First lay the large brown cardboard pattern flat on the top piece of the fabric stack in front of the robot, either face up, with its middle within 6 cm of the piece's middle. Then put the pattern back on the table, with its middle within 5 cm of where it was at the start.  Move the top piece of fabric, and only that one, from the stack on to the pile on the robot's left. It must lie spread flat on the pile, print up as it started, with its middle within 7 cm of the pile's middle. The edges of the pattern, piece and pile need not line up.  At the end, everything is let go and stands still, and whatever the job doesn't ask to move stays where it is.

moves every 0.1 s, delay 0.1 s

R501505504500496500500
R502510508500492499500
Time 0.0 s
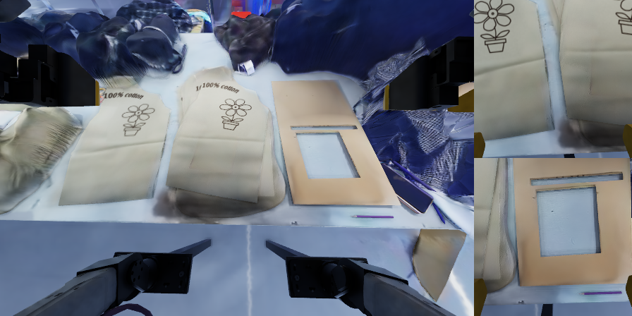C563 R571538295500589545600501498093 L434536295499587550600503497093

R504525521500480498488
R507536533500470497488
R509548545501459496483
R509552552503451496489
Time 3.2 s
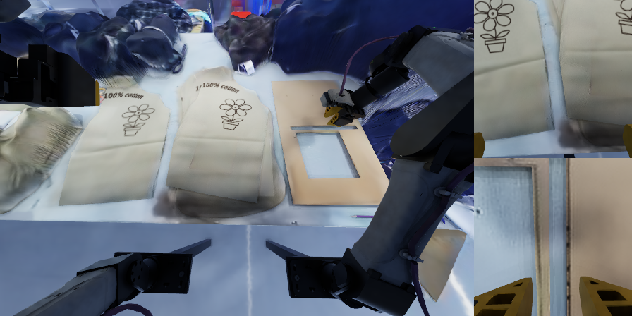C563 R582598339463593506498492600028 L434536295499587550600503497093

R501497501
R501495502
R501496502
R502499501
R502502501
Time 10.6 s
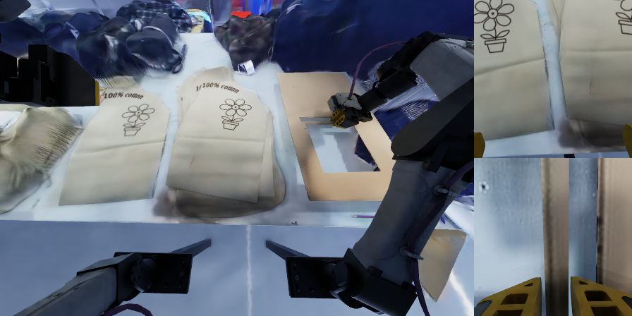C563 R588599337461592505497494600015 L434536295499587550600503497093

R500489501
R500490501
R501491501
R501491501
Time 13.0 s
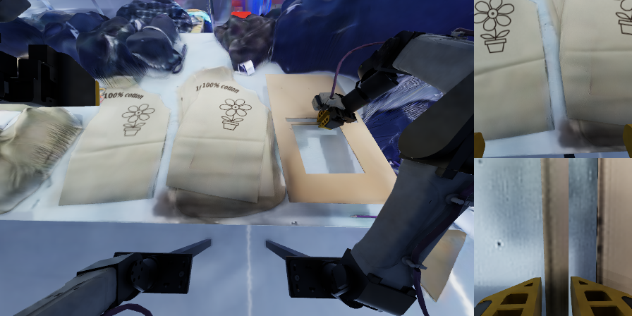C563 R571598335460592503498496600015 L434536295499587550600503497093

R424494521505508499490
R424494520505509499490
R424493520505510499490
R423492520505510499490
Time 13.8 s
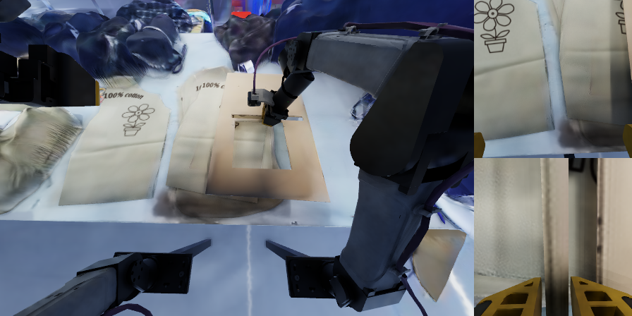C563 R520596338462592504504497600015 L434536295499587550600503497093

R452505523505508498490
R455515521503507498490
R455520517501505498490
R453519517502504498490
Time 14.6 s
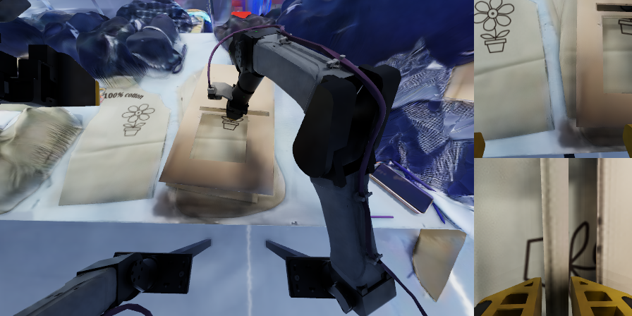C563 R491596345461591511509492599015 L434536295499587550600503497093

R488515504499503496490
R495514504500503496490
R497518504501503496490
R497523505501502497490
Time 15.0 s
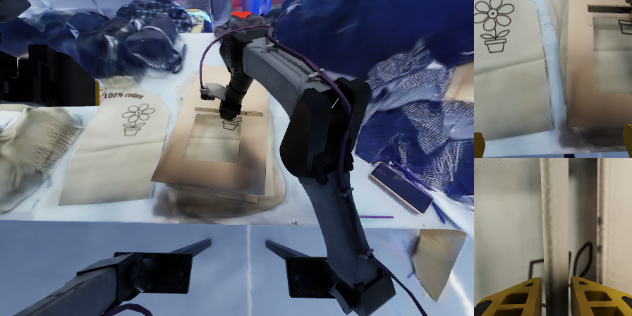C563 R487597345462592510510494599015 L434536295499587550600503497093

R496529505501502497490
R494526509504502498490
R493524511506502499490
R493522510506502499490
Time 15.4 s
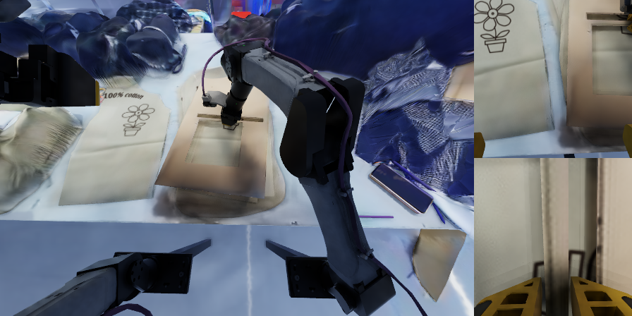C563 R488604344463593507510496599015 L434536295499587550600503497093

R494517508505501499490
R494512506504501499490
R495511505503501499490
R495510505503501499490
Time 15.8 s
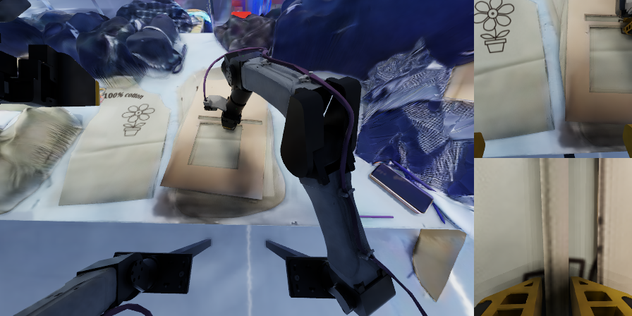C563 R487608345463593509510495599015 L434536295499587550600503497093

R495510504503501498490
R495510504503501498490
R495510505502501498490
R495510505502501498490
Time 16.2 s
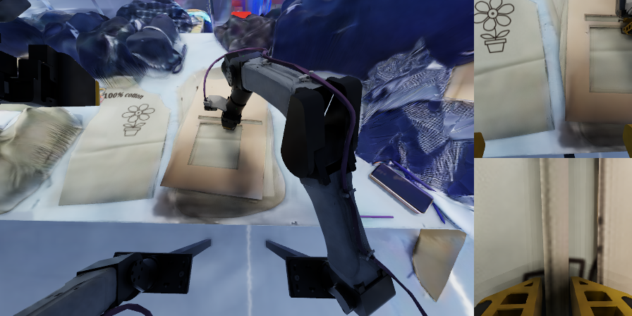C563 R487608345463592509510494599015 L434536295499587550600503497093

R495510505502501498490
R495509505502501498490
R495509505
R495509504
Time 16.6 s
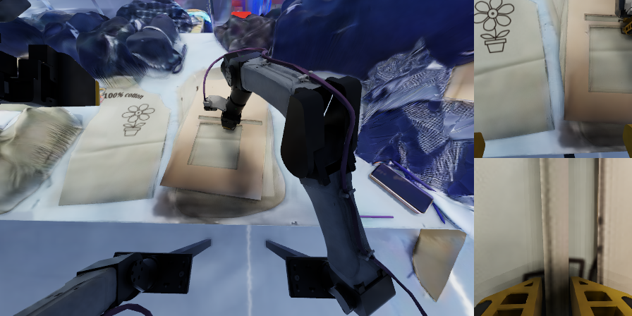C563 R487608345464593510512494599015 L434536295499587550600503497093

R495509504
R495508504
R495508504
R495508504
R495508504
R495508504
R495508504
R495508504
R497505501502499500514
R500502498502499500512
R500502497502499500510
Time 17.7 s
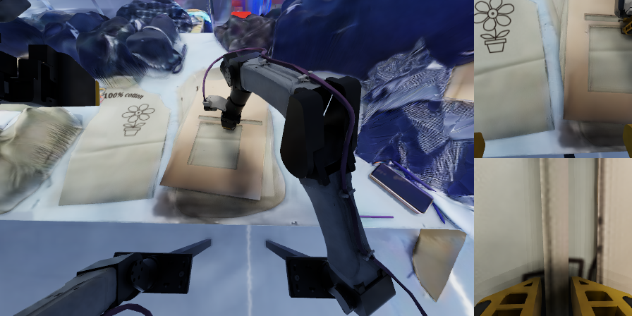C563 R488608346465593512512492599021 L434536295499587550600503497093

R499503492
R499504492
R499504492497499500500
R499504492497499500500
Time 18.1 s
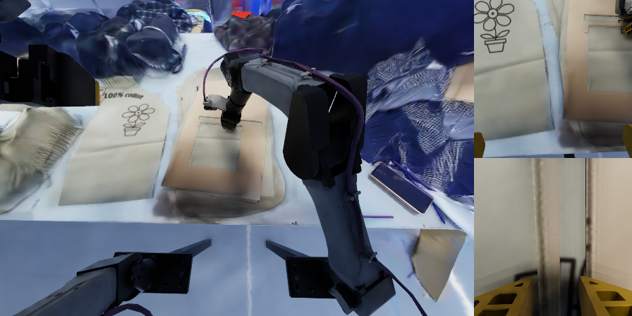C563 R488607346464592514512490599027 L434536295499587550600503497093

R499504492497499500500
R499504493497499500500
R499504493497499500500
R499504493497499499500
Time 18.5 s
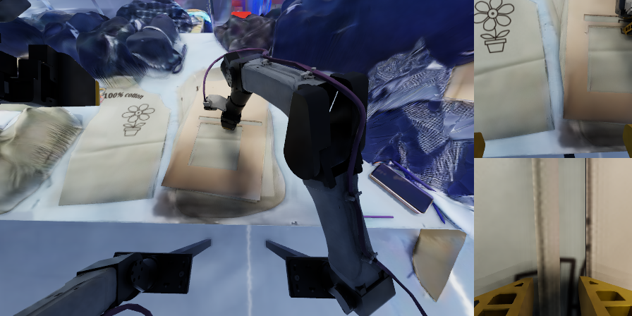C563 R487607346464592514512489599026 L434536295499587550600503497093

R499504493497499499500
R499503494
R499503495
R499503495
R499503495
R499503495
R499503495
R499503495
R499502495
R499502495
R499502496
R499503496
R499502496
R499502496
R500503496
R501503497
R502503499
R502503500
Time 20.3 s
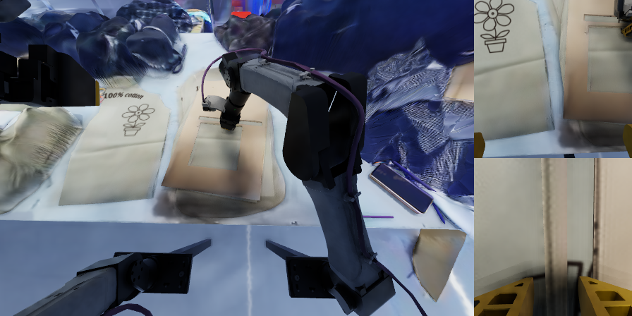C563 R487607345465593513511490599026 L434536295499587550600503497093

R502502500
R502502501
R502502501
R502502501
R502502501
R502502501
R502502501
R502504501
R502507501
R502507501
R502507501
R502507501499500501473
R502507500499500501473
R503506504501501500485
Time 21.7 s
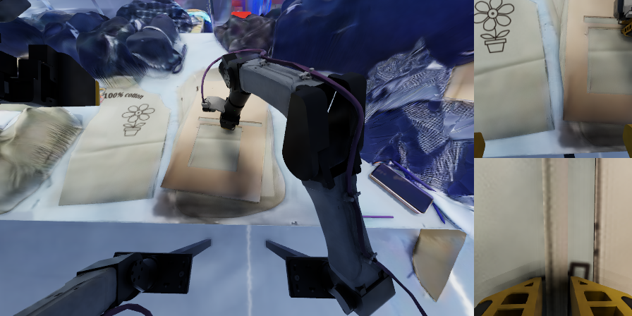C563 R486607344464593511511492599015 L434536295499587550600503497093

R503506504501501500485
R503506504501501500485
R503506504
R502506504
R502506504
R503506504
R503506504
R503506504
R503506504
R503506504
R503506504
R502506504
R503506504
R503506504
R503506504
R503501504
R503496504
R503484504
R502472504
R503468504
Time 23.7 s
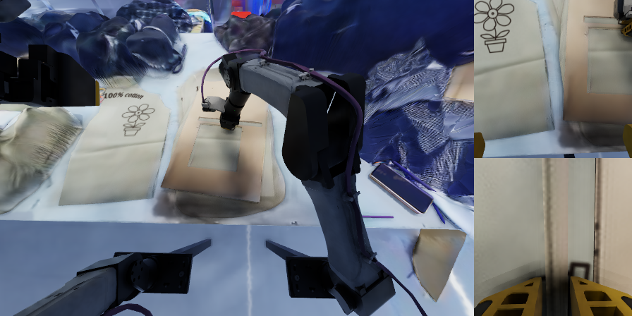C563 R486607344464593511511493599015 L434536295499587550600503497093

R503465503
R508468503503501501490
R512470504504501501490
R527470504505501501490
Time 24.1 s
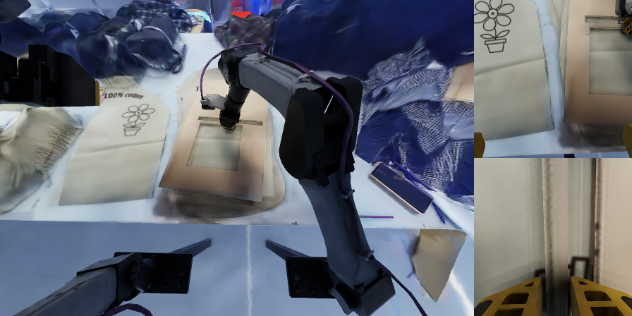C563 R487605343465593508511495599015 L434536295499587550600503497093

R540468502505500501490
R559463500505501502490
R571455502506502503490
R580454505507502503490
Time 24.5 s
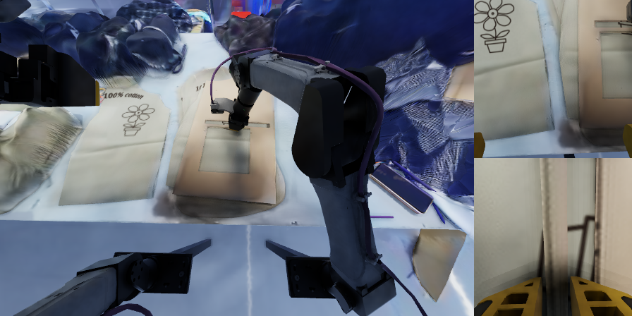C563 R500606339466594503507499600015 L434536295499587550600503497093

R583456509508501503490
R583458509509499502490
R581460506510496502490
R580460504510495501490
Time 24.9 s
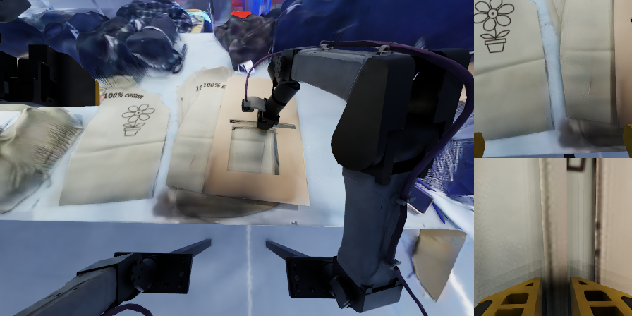C563 R523606339464593500509503600015 L434536295499587550600503497093

R581461502510493500490
R584463502510493499490
R585464503510492498490
R578465505510492498490
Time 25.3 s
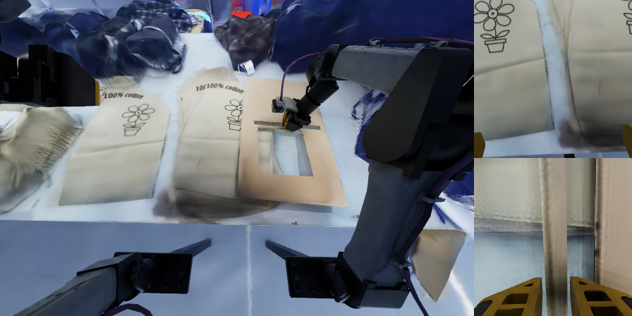C563 R548604337462592497506505600015 L434536295499587550600503497093

R571472506510491498490
R559478503508492498490
R551479502508493498490
R546477502508494497490
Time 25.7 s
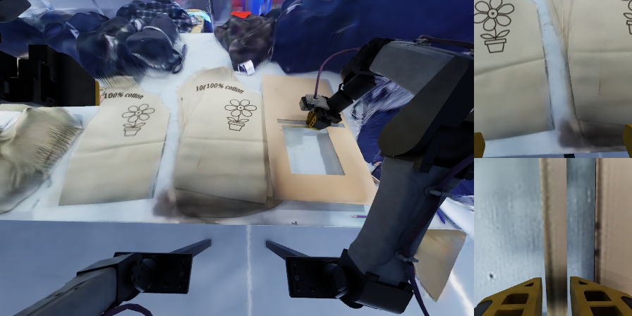C563 R570603336460592496501504600015 L434536295499587550600503497093

R546475503509495497490
R540475504509497496490
R534477503508498496490
R523477503507498496490
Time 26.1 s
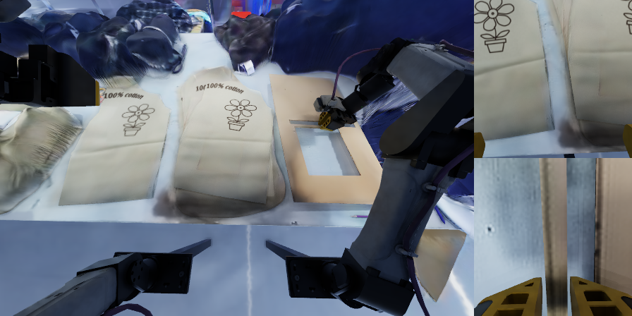C563 R579603336459591497499503600015 L434536295499587550600503497093

R516477505507498495490
R512481506508499495490
R512486506508499495490
R512494506508500494490
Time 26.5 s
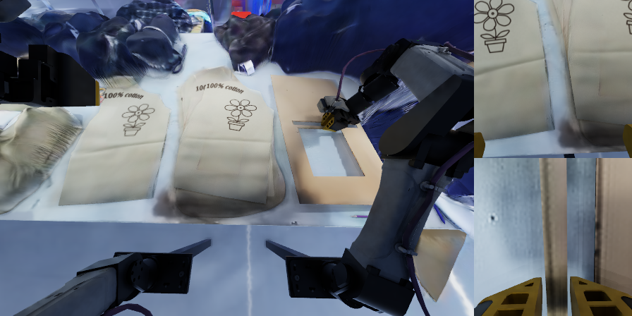C563 R581603335458591495498504600015 L434536295499587550600503497093

R513498509509500493490
R513498509509500493490
R513494509509501493490
R514493510509501493490
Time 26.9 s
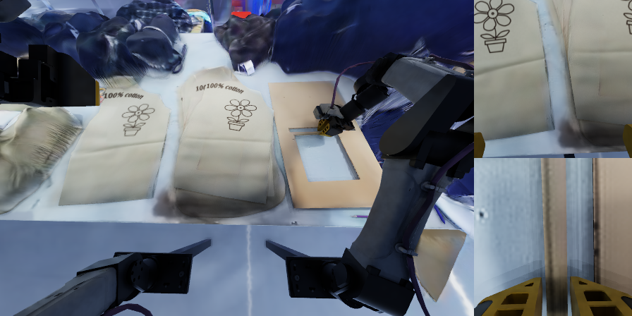C563 R581610335458591495496504600015 L434536295499587550600503497093

R514496510508501493490
R513499510507501494490
R514502510507501494490
R514502510507501494490
